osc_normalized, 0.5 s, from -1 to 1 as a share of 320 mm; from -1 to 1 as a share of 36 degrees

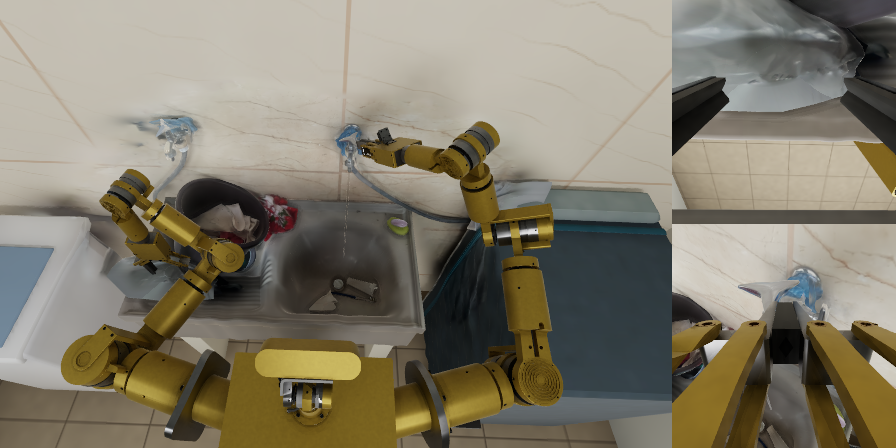R 610 -98 673, 71 41 -57, 50 -87 -1, 0. L 346 495 328, 0 1 -100, 2 -100 -1, 91. Camera -126 -31 1387, 54 0 -84, 3 -100 2

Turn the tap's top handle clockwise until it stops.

[-0.025, 0.123, -0.006, 0.000, 0.000, 0.000, 0.99, 0.000, 0.000, 0.000, 0.000, 0.000, 0.000, -1.00]
